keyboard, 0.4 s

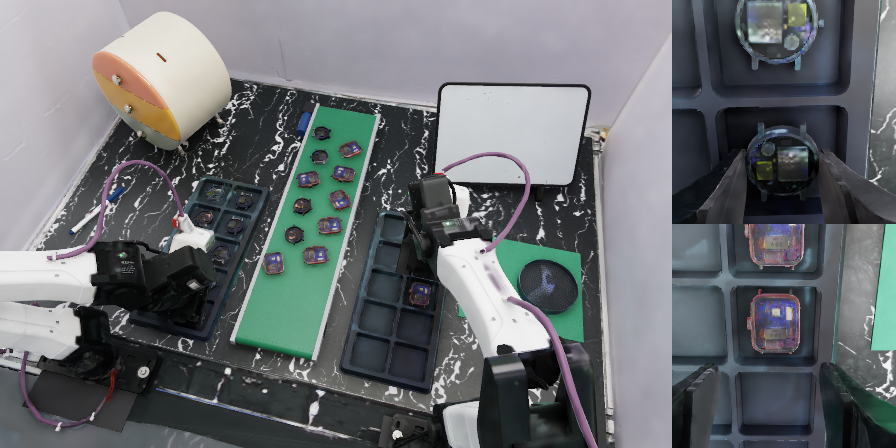R 163 790 430, 12 87 47, 97 -1 -24, 53. L -257 859 392, 13 87 48, 97 0 -26, 37. Camera 888, 0 83 55, 100 0 0

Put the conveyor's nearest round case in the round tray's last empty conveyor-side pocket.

L> x14
